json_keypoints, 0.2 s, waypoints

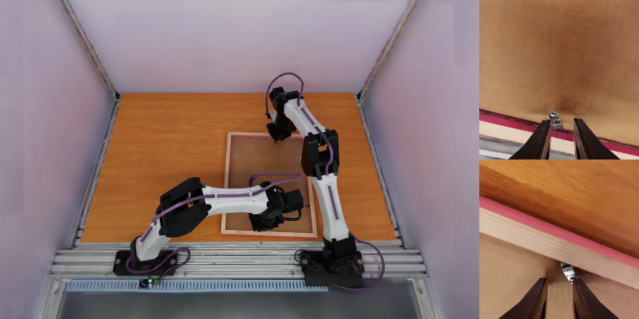R 486 -164 29, 3 1 -100, 35 -94 1, 17. L 120 -87 38, 1 -1 -100, 27 -96 2, 18. Camera -163 4 967, 51 -1 -86, 0 -100 1
{"right": {"points": [481.6, -164.5, 149.4, 479.3, -146.3, 29.3, 492.3, -181.4, 29.6]}, "left": {"points": [118.3, -85.4, 158.3, 125.2, -105.0, 38.6, 114.9, -68.8, 38.0]}}

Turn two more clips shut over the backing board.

{"right": {"points": [482.2, -171.1, 157.3, 483.0, -150.0, 37.5, 498.2, -186.0, 37.7]}, "left": {"points": [115.7, -82.1, 142.3, 121.1, -99.2, 22.2, 111.0, -63.6, 22.3]}}
